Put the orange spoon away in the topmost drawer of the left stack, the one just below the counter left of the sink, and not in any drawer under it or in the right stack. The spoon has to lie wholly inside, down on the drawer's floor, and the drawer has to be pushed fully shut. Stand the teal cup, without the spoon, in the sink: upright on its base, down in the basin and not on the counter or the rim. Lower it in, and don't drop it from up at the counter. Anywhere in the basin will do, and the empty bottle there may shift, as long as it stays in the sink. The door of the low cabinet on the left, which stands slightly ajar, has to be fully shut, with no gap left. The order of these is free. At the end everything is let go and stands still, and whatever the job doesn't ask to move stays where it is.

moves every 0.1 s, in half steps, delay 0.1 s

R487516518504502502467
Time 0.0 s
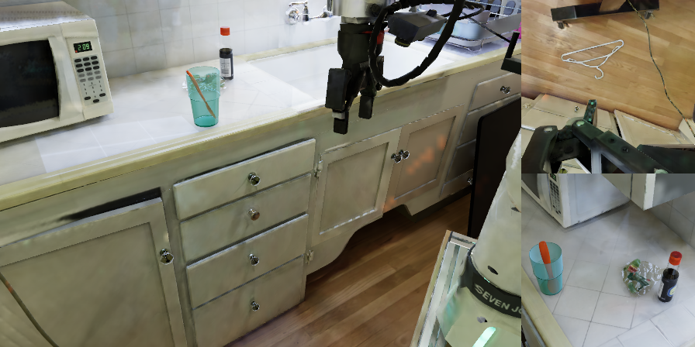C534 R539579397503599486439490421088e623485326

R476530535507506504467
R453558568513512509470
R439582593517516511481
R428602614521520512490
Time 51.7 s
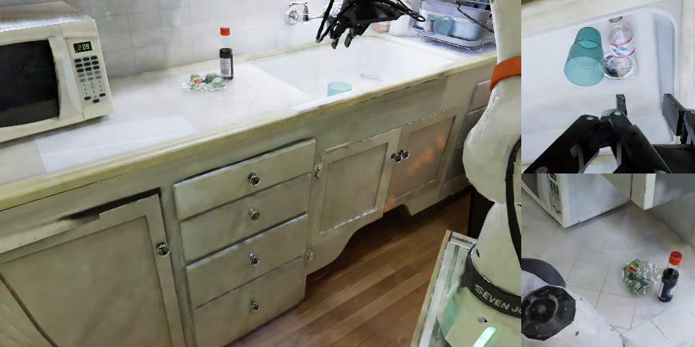C534 R559587549486591540405500467040e574503407

hold
hold
hold
hold
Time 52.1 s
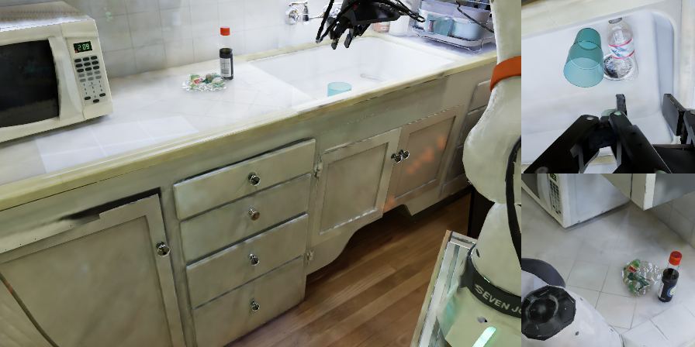C534 R559588549487591540406500467040e574503407

hold
hold
hold
hold
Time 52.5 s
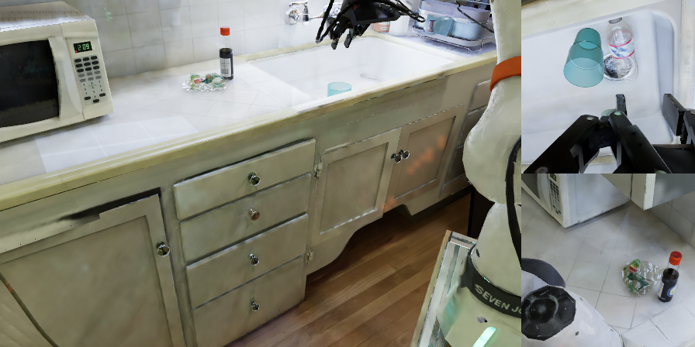C534 R559588549487591540406500467040e574503407

hold
hold
hold
hold
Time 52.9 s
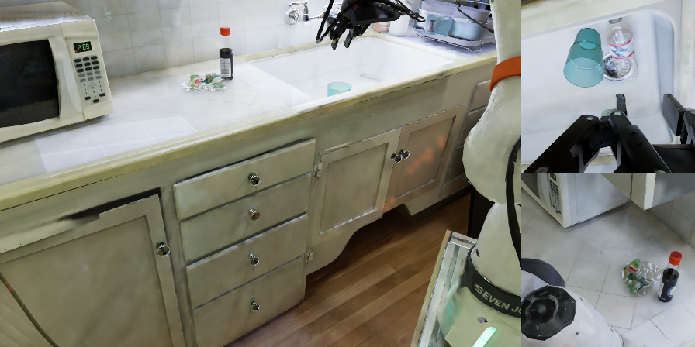C534 R559588549487591540406500467040e574503407

hold
hold
hold
hold
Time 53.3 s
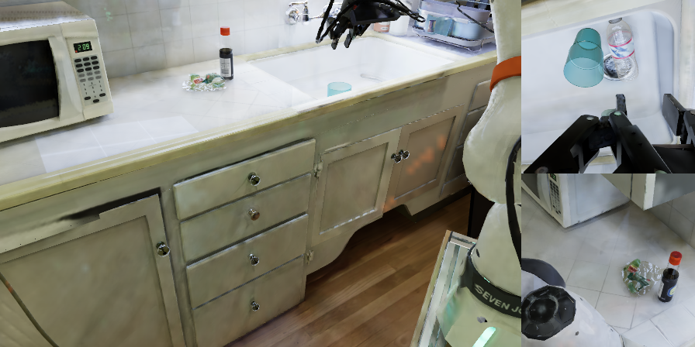C534 R559588549487591540406500467040e574503407

done
